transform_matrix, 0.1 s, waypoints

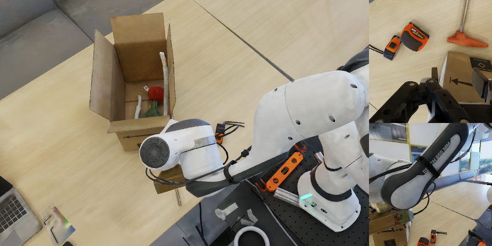R 383 340 250, 22 -30 -93, 44 88 -18, 46. Camera 58 554 1228, 35 -28 -89, -64 -77 -1
matrix: -0.872 0.440 0.216 0.383 0.369 0.879 -0.303 0.340 -0.323 -0.185 -0.928 0.250; gripper: 0.046

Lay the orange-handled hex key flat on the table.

matrix: -0.868 0.442 0.227 0.371 0.369 0.880 -0.299 0.328 -0.332 -0.176 -0.927 0.271
